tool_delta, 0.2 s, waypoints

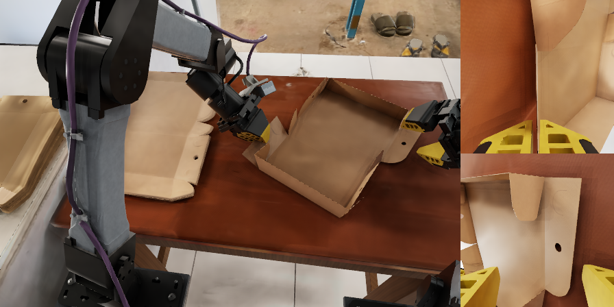R 322 498 378, -46 73 51, 57 68 -46, 59. L 29 514 408, 67 66 -34, 52 -74 -41, 1. Camera 542, -6 81 58, 100 8 0

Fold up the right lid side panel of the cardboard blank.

R494504503499497503501 L500498500502499500499
